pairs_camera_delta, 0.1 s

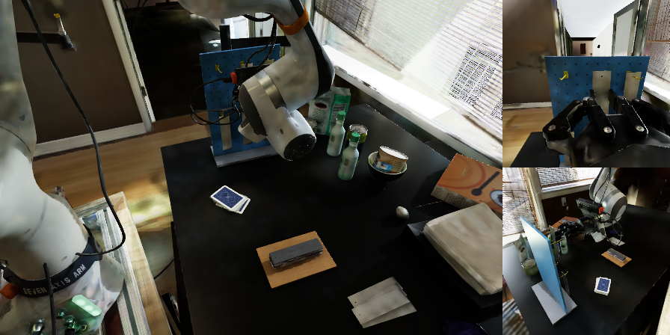R -7 -246 781, -29 -61 73, 96 -22 20, 31. Camera 626, -2 -76 -65

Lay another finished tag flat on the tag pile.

position x=-1 y=+3 z=-13 rotation rx=-0.1 ry=-0.7 rz=+0.7 grip=-5
